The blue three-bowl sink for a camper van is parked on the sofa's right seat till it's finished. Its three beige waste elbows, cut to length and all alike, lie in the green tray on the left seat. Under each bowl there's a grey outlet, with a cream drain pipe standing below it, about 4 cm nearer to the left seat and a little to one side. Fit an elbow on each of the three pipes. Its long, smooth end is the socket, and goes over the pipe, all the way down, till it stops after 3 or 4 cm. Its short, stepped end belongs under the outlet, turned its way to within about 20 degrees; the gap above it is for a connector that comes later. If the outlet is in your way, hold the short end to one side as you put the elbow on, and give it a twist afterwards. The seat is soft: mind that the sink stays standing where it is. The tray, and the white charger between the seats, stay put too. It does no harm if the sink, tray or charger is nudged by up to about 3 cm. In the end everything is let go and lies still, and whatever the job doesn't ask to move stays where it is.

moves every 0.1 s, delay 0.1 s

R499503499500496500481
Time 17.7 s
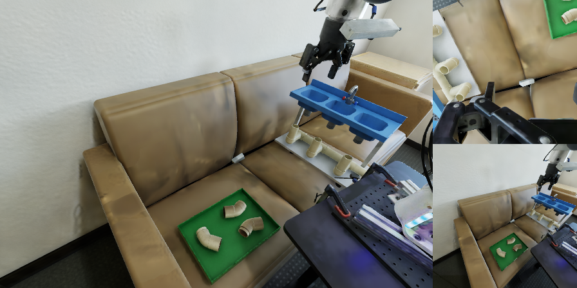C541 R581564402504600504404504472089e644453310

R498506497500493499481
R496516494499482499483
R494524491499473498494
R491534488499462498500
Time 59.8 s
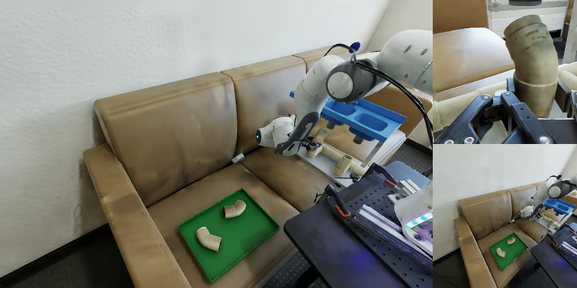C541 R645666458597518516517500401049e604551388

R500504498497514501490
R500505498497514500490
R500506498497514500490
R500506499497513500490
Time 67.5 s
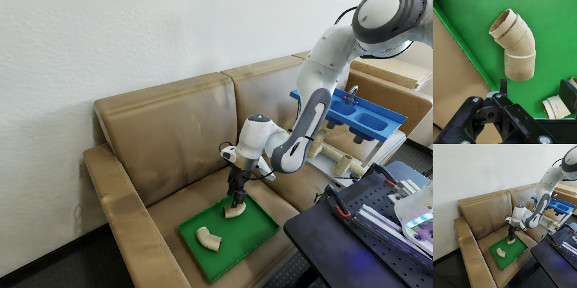C541 R526673367486596477515479403064e600521387

hold
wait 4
R499506500
R499511500
R499524500499499500500
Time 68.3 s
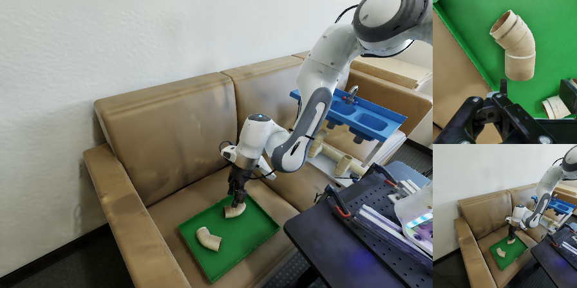C541 R526674367486597478515480403064e600521387

R497536499
R494545498
R492550497499498501500
R489547496499498502500
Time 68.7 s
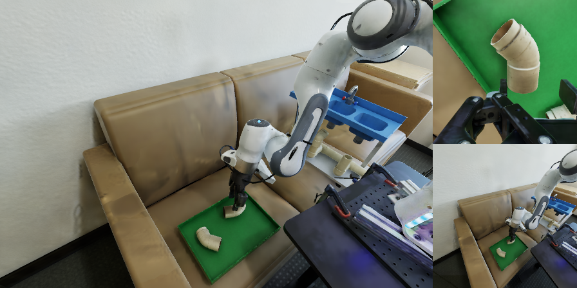C541 R528682367488597477514479403064e598527387

R488543495499498503500
R488534496499498503500
R489527498499498503500
R491519500500499503500
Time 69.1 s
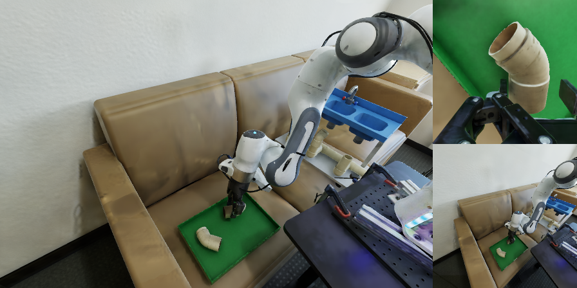C541 R526691365489597477515478404064e596535386

R492513501
R493509501
R494508500
R495507500
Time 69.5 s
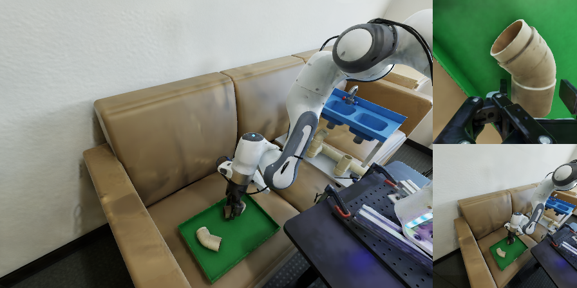C541 R525692366488597477515479403064e596538385

R496507499
R497506499
R498504499
hold
